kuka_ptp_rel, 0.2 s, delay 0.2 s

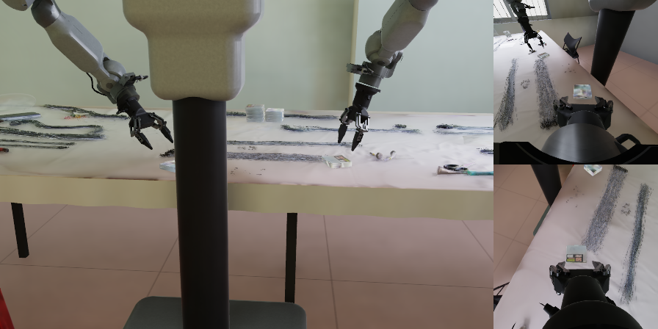R joints 1 7 -66 93 5 15 -59, 315 -388 55, -11 29 -95, 93 37 1, 89. L joints -12 -31 92 -90 -27 -28 49, 249 168 60, -38 -67 -64, -87 50 -1, 89. Camera -1217 -235 465, 95 9 -30, 10 -100 0

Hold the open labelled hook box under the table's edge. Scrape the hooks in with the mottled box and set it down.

R: PTP_REL {A1 -0.51, A2 0.35, A3 -0.30, A4 -0.38, A5 -0.12, A6 -0.02, A7 0.82}
L: PTP_REL {A1 0.82, A2 -0.78, A3 0.06, A4 0.29, A5 0.50, A6 0.16, A7 -1.06}
